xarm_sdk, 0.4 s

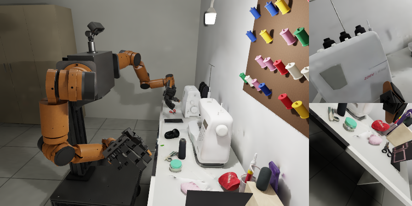R 343 -542 195, 79 3 -61, -3 100 1, 150, tips -94 -46 167, -184 -207 116, -160 -231 112, -38 -91 42, -19 -109 35. L 508 342 174, 88 0 -48, 15 -95 28, 151, tips -95 46 167, -183 208 115, -160 232 111, -37 91 43, -19 109 34. Camera 456 -1215 715, -10 93 -34, 99 10 0
right.set_servo_cartesian([343.2, -542.3, 194.9, 179.0, 52.2, -179.2])
right.set_gripper_position(850)
right.move_thumb(-94.0, -45.6, 167.1)
right.move_index(-183.6, -206.5, 115.9)
right.move_middle(-160.1, -230.6, 111.7)
right.move_ring(-37.7, -90.7, 41.7)
right.move_little(-19.0, -109.1, 34.6)
left.set_servo_cartesian([507.7, 342.1, 173.8, 149.5, -56.0, 35.2])
left.set_gripper_position(850)
left.move_thumb(-94.6, 46.2, 166.9)
left.move_index(-183.2, 207.7, 115.2)
left.move_middle(-159.7, 231.9, 111.0)
left.move_ring(-37.0, 90.7, 42.6)
left.move_little(-18.7, 109.2, 34.3)

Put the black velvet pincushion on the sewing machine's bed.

right.move_index(-183.5, -206.5, 116.0)
right.move_ring(-37.8, -90.7, 41.6)
right.move_little(-19.3, -109.3, 33.8)
left.set_servo_cartesian([519.6, 228.4, 166.0, 148.4, -47.6, 38.8])
left.move_thumb(-94.2, 46.0, 166.9)
left.move_index(-182.9, 207.5, 115.5)
left.move_middle(-159.3, 231.5, 111.6)
left.move_ring(-36.9, 90.7, 42.7)
left.move_little(-19.0, 109.4, 33.7)
